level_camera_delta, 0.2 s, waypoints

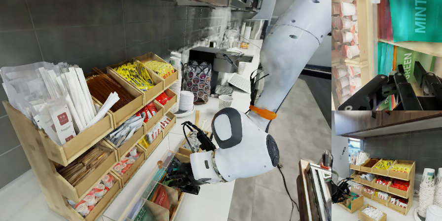R 24 502 423, -65 69 32, 62 73 -29, 23. Camera 571, 1 48 88, 100 -3 0

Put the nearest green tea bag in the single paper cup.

R524507490500501502499
